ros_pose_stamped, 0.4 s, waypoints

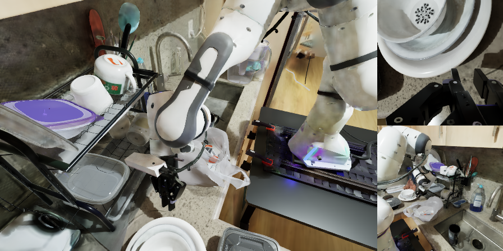R 436 417 217, -22 52 -83, 89 -23 -39, 26. Camera 291 636 797, 25 -68 -69, -94 -34 0
pose: {position: {x: 0.4360, y: 0.4169, z: 0.2167}, orientation: {x: -0.783, y: -0.549, z: -0.059, w: 0.288}}
gripper: {position: 0.0259}

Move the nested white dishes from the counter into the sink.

pose: {position: {x: 0.4106, y: 0.4093, z: 0.2216}, orientation: {x: -0.901, y: -0.220, z: -0.010, w: 0.373}}
gripper: {position: 0.0254}
